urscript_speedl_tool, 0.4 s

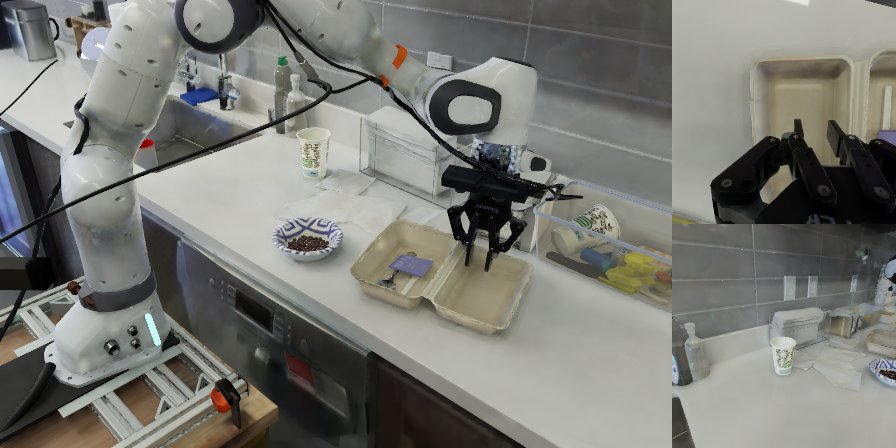R 252 592 880, -9 97 -21, -86 3 51, 32. Camera 688, 0 50 86, 100 0 0

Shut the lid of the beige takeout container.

speedl(in_tool([0.024, -0.090, 0.006, -0.01, 0.15, 0.00]), a=5)
rq_move(163)
